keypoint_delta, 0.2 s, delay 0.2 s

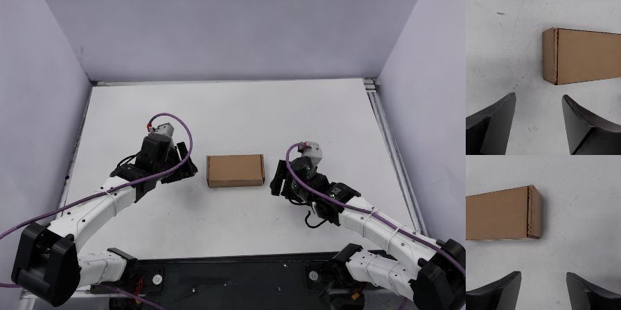R 135 856 418, -25 68 69, 94 33 1, 53. L -154 846 465, 30 70 64, 91 -41 3, 53. Camera 969, -1 85 52, 100 1 0

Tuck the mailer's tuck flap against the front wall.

R500500500496498500504502500 L500499502502500500502501499
